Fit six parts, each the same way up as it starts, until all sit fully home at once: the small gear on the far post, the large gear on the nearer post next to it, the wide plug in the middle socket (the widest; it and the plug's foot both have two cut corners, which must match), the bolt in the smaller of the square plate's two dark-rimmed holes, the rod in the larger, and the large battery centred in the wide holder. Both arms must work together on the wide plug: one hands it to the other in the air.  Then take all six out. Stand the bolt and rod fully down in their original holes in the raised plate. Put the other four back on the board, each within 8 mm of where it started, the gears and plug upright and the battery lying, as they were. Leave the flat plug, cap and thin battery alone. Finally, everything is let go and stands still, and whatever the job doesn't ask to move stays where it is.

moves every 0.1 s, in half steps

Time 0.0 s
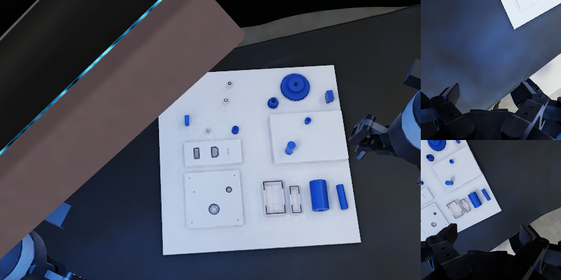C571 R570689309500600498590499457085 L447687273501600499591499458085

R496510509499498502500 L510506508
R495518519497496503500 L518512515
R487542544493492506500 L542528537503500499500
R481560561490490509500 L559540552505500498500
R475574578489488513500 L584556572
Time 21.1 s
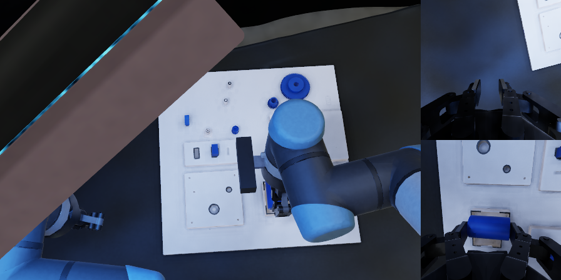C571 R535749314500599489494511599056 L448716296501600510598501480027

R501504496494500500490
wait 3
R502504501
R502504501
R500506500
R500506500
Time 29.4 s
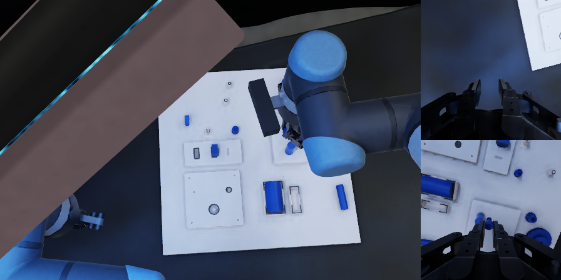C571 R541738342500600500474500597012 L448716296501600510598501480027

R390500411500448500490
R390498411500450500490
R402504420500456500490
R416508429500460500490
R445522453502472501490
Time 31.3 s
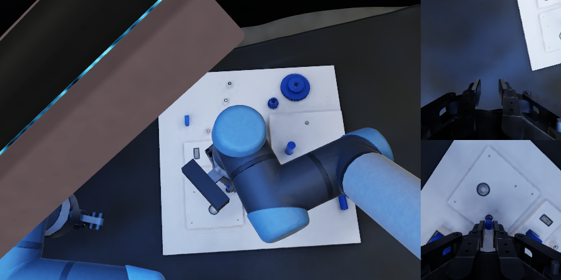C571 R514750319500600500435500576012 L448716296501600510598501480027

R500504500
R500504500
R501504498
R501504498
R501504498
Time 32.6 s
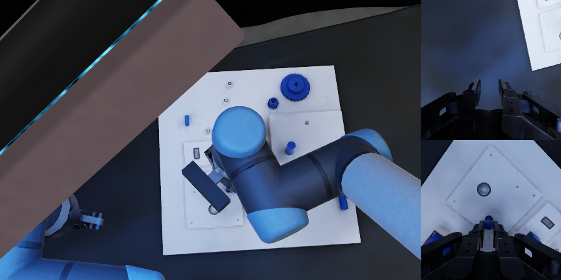C571 R514751319500600500433500574012 L448716296501600510598501480027

R499492502500456500490
R499500502502482501490
hold
R499502502
hold
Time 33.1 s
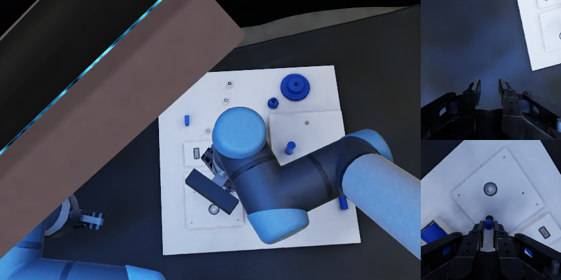C571 R514751319500600500420499560012 L448716296501600510598501480027

R499502502
hold
R499502502
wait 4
R500500500500498500490
R500502500500496500490
hold
hold
hold
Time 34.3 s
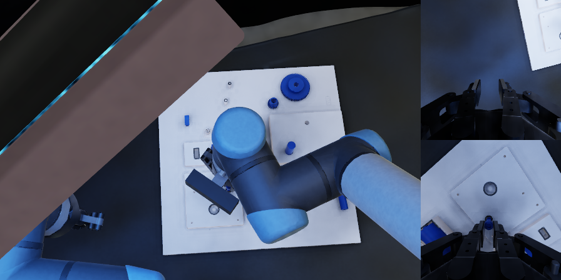C571 R513752319500600500419499559012 L448716296501599510598501480027

hold
R500502500500492500490
R500502500500488500490
R500502500500490500490
hold
hold
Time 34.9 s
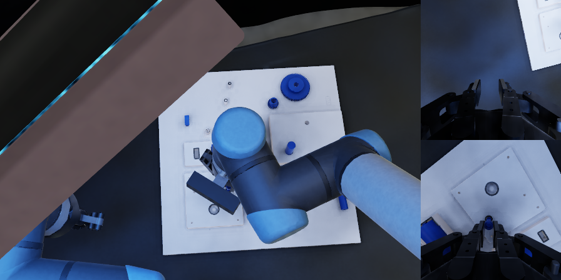C571 R513752319499600501416499554012 L448716296501599510598501480027

hold
R501502498500492500490
R501504498500486500490
R501504498498488499490
R501502498498494499490
hold
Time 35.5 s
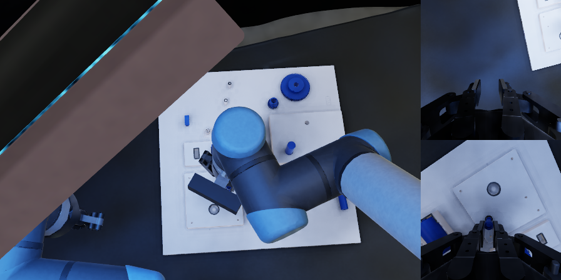C571 R513752319499600500413499549012 L448716296501599510598501480027

hold
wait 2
R500502500
R500504500
R500506500
R500508500
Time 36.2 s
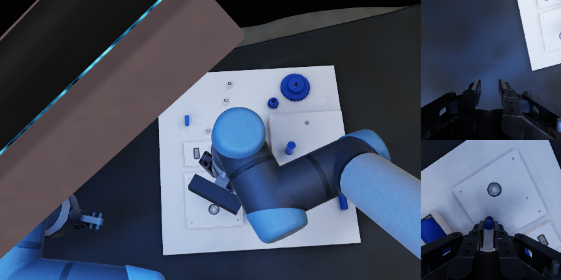C571 R513753319500600500413500549012 L448716296501599510598501480027

R500508500
R500508500
R500504500
hold
hold
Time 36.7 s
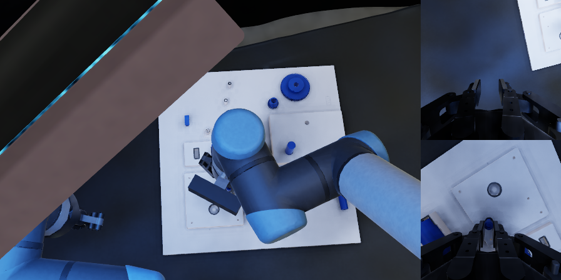C571 R513754319500600500413500549012 L448716296501599510598501480027

hold
R500500500500500500515
R500500500500500500515
R500488500500500500515
R500474500500500500506
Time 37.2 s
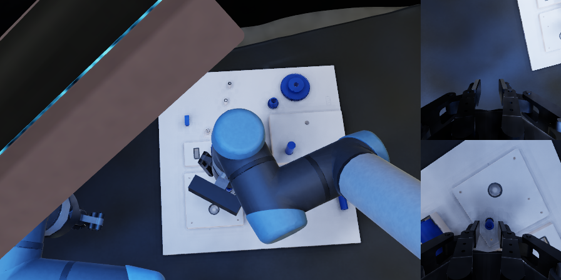C571 R514753319500600499413500549027 L448716296501599510598501480027

R501446503502502501500
R504428506502504501500
R520436516502518501500
R533456525502530501500
R557478541502550501500
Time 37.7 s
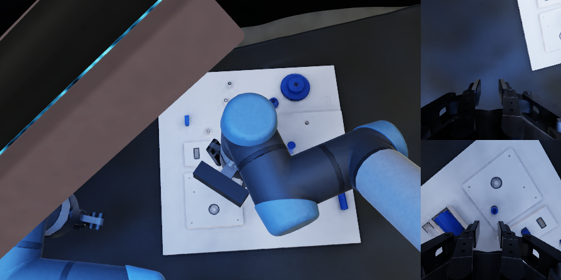C571 R517743320500600499418500557027 L448716296501599510598501480027

R571484550502562501500
R584490555502574501500
R586490556502576501500
R585490554500574500500
R583492553500570500500
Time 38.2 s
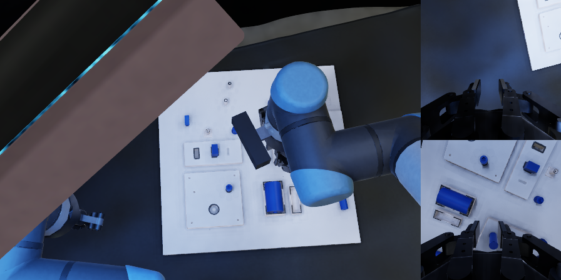C571 R536741332500600499464501593027 L448716296501599510598501480027

R565496542502556501500
R549502534502542501500
R524512520502522501500
R512520513500510500500
R502516507
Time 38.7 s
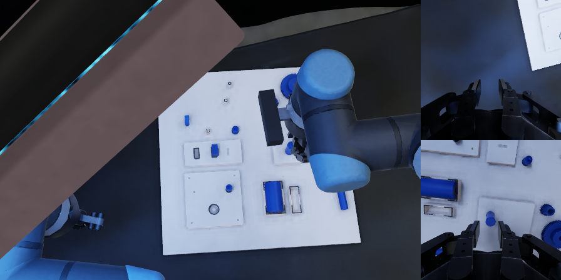C571 R545744337500600500487500599027 L448716296501599510598501480027

R500506504
hold
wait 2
R499508502
R499520502
R500530500
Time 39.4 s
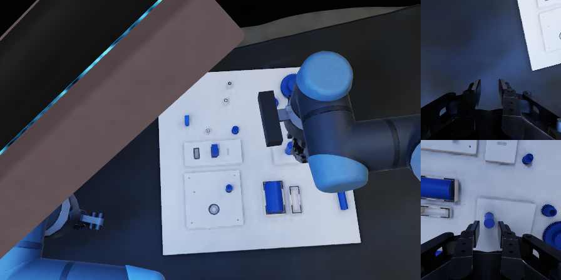C571 R545746338500600500487500599027 L448716296501599510598501480027

R500530500
R500522500
R500514500
R501506498
R501504498
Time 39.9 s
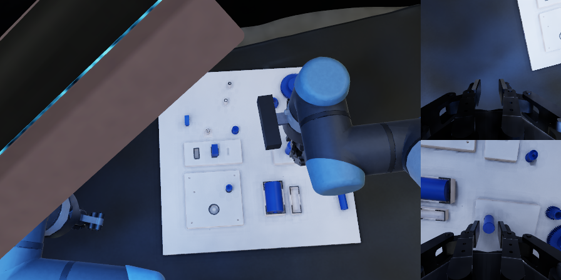C571 R545750338500600500487500599027 L448716296501599510598501480027

R500502500500500500473
R500502500500500500473
R500500500500500500475
R501498498500500500485
R500500500500500500485
R500500500500500500485
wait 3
R500494500
R499490502
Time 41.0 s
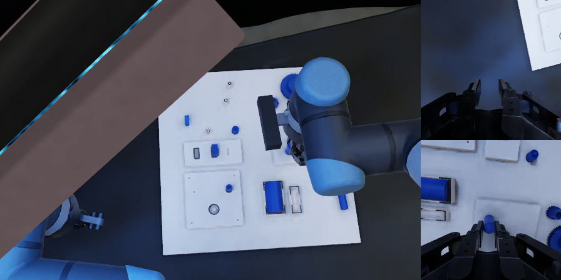C571 R545750338500600500487500599015 L448716296501599510598501480027

R499484502
R499480502
R499470502
R499464504
R494450500502498501490
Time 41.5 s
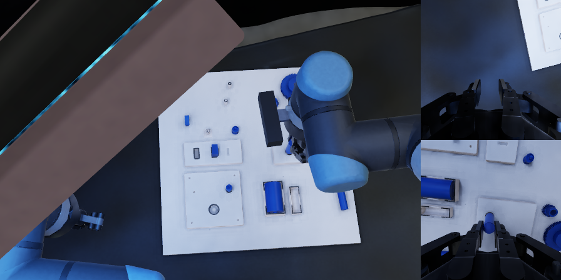C571 R545745337500600499487501599015 L448716296501599510598501480027

R489438496502494501490
R464450476502482501490
R442470461503470499490
R410492438503456499490
R395496426500448500490
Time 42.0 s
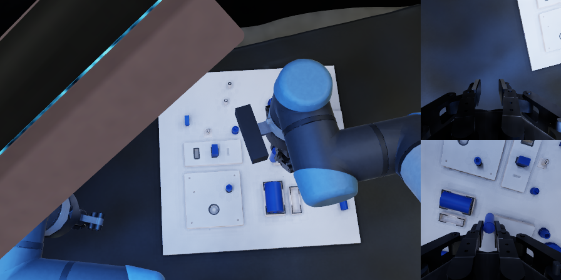C571 R533738329500600500467500594015 L448716296501599510598501480027

R386500416500442500490
R385500415500442500490
R395502422502448501490
R407504430500454500490
R436518454502468501490
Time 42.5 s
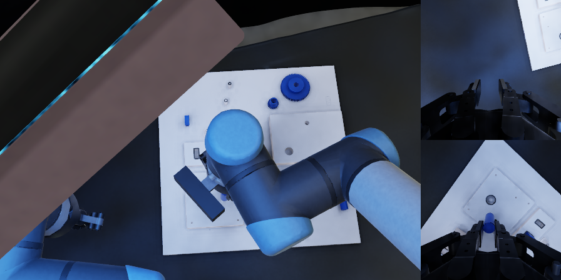C571 R510739312500600500432500574015 L448716296501599510598501480027

R458532471500478500490
R483538489500490500490
R491534495
R498520499
R499508497
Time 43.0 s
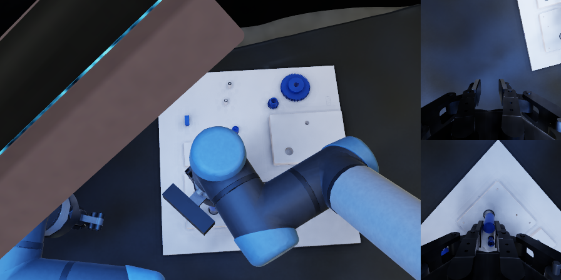C571 R506745309500600500427500569015 L448716296501599510598501480027

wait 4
R500504500
R503508499
R503508499
R501506498
hold
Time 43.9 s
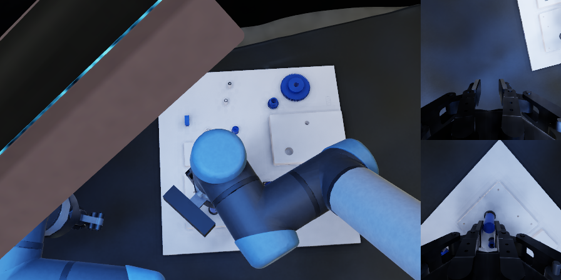C571 R506746309500600500427500569015 L448716296501599510598501480027

R500504500
R502504501
R500506500
R500504500
R500504500
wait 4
R502494501500534500490
R503490499500568500490
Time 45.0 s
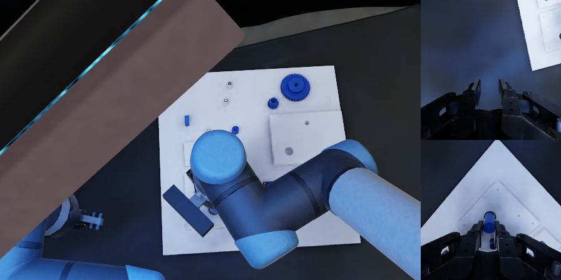C571 R506747309500600500435500576015 L448716296501599510598501480027

R500492500500560500490
R499500502502524501490
hold
R499502502
hold
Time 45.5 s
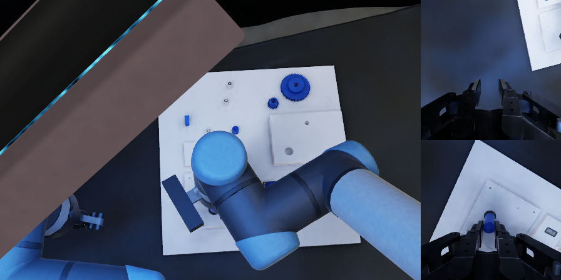C571 R506747309500600500450500587015 L448716296501599510598501480027

R499502502
hold
R500502500
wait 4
R499502502500506500490
R499502502500510500490
R500502500500508500490
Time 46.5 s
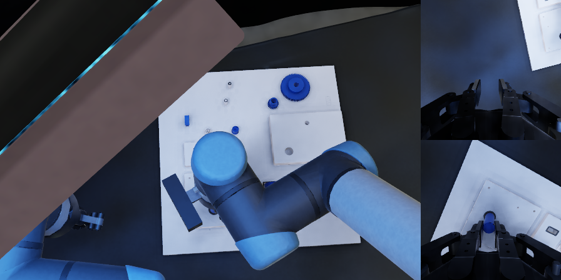C571 R506748309500600500453500588015 L448716296501599510598501480027

hold
hold
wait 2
R499500502500510500490
R499500502500520500490
R499500502500516500490
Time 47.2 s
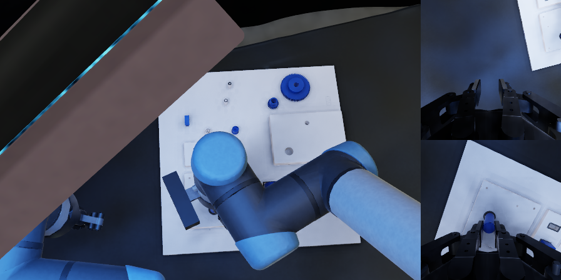C571 R506748309500600500460500592015 L448716296501599510598501480027

R500500500500506500490
hold
hold
R500500500500498500490
R500502500500494500490
hold
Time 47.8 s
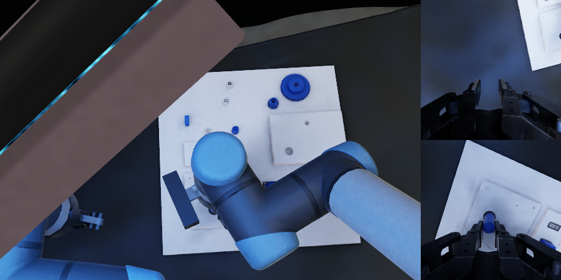C571 R506748309500600500460500591015 L448716296501599510598501480027

hold
hold
hold
R500502500500490500490
R500502500500482500490
R500500500500484500490
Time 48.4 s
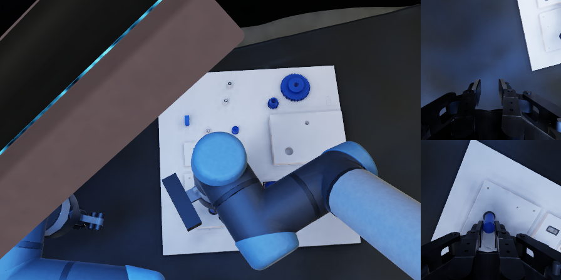C571 R506748309500600500453500588015 L448716296501599510598501480027

R500500500500492500490
hold
hold
R500502500
hold
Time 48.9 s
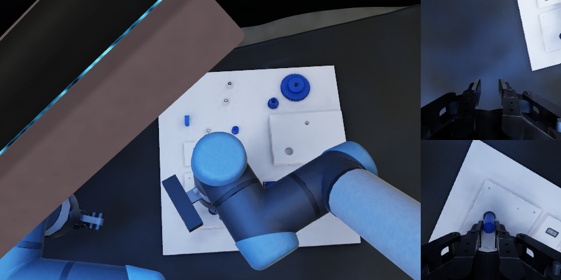C571 R506748309500600501451500587015 L448716296501599510598501480027

R500506500
R500510500
R500510500
R500504500
hold
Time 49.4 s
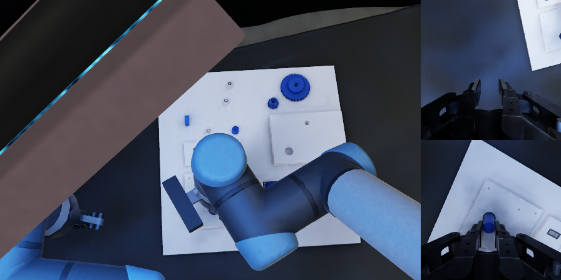C571 R506750309500600500451500587015 L448716296501599510598501480027

hold
R500500500500500500516
R500500500500502500516
R500484500500502500516
R500470500500500500507
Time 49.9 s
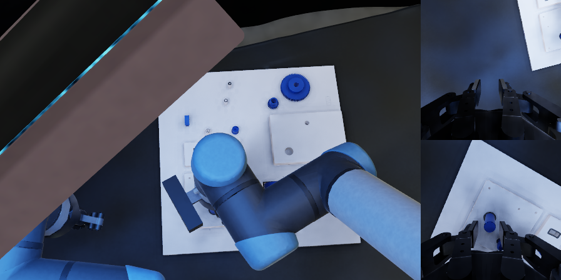C571 R506749309500600500451500587031 L448716296501599510598501480027

R500448504500502500500
R503436510500506500500
R511450528502526501500
R520474542502542501500
R532496563502564501500
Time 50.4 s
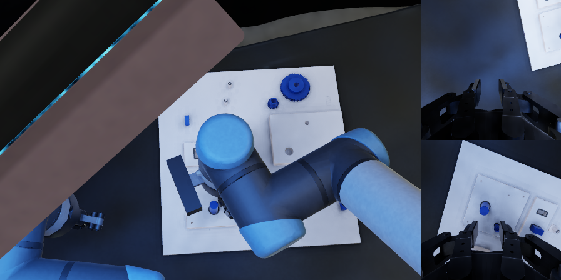C571 R509740313500600500468500595031 L448716296501599510598501480027

R538498574499574502500
R542502582499582502500
R542502582500582500500
R542502582500582500500
R542502582502582501500
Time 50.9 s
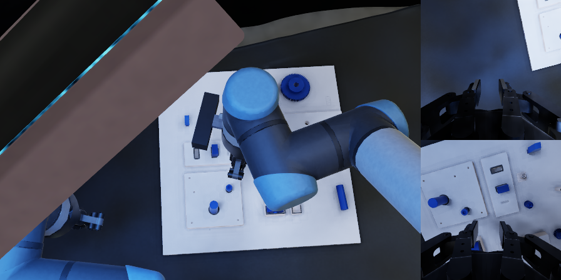C571 R519741331500600500530500595031 L448716296501599510598501480027

R542502582502582501500
R542504582500582500500
R543502583500582500500
R543504583500582500500
R542502580500582500500
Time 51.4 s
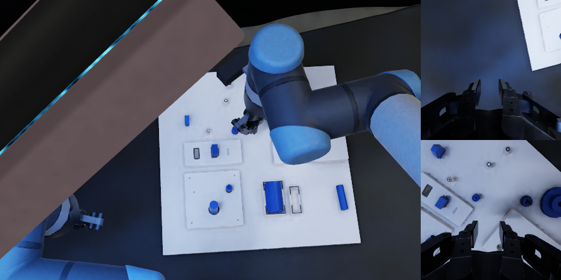C571 R529742349500600500582500558031 L448716296501599510598501480027

R542504580500582500500
R540510575500576500500
R535518571500570500500
R526530550499548502500
R517538534502532501500
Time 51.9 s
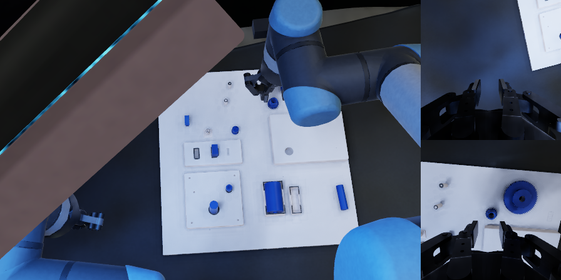C571 R536746363500600500600500509031 L448716296501599510598501480027

R507538515502512501500
R502536507500506500500
R499522502
R500510500
hold
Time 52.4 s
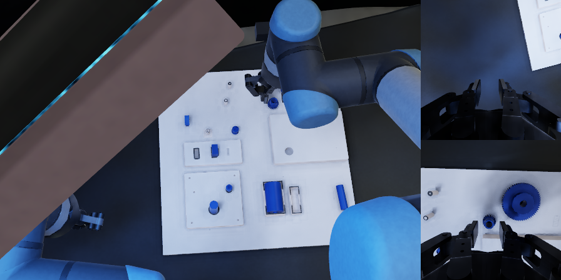C571 R537751365500600500600500505031 L448716296501599510598501480027

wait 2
R500506500
R500512500
R500518500
R501518498
R501516498
R501512498
